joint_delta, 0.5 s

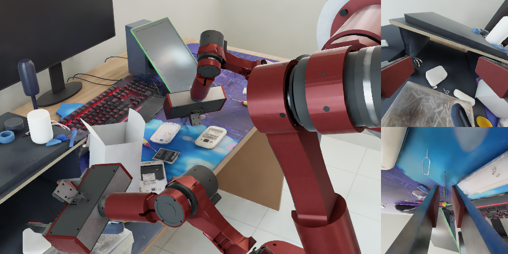R joints 135 -106 -123 -68 -21 103 -112, 513 -137 32, 44 -37 -82, 65 76 0, 17. L joints -68 -97 104 -140 20 53 -24, 467 432 147, 93 3 -38, 14 -95 28, 92. Camera -88 859 716, 44 -73 -52, -86 -51 0

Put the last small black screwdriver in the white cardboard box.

R500498502511502495505501 L498502500497499505500500
